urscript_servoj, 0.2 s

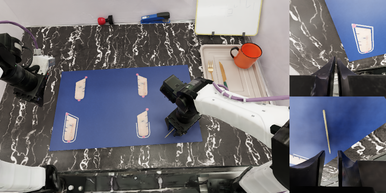R joints 40 98 62 -57 2 88, 197 -102 35, 0 -5 -100, -74 -68 3, 24. L joints 13 90 74 -65 4 27, 267 369 120, 15 -5 -99, -26 -97 1, 0. Camera 2 -1 702, 44 2 -90, 2 -100 -1
servoj([0.7022, 1.7061, 1.0887, -0.9880, 0.0360, 1.5276]) # right
rq_move(188) # right
servoj([0.2255, 1.5772, 1.2938, -1.1361, 0.0742, 0.4649]) # left
rq_move(255) # left

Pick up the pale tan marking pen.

servoj([0.6999, 1.7253, 1.0326, -0.9054, -0.0124, 1.4955]) # right
rq_move(191) # right
